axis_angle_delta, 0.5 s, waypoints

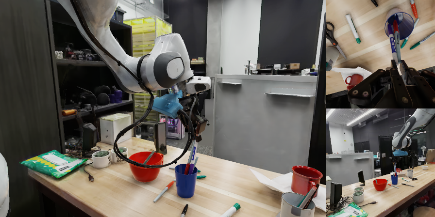R 548 -139 214, 31 -16 -94, 48 88 1, 14. Camera -50 -390 437, 83 53 -19, 54 -84 0

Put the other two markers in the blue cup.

position: -0.1 0.6 -5.2; rotation: 0.18 -0.91 0.38 0.6; gripper: 0.0
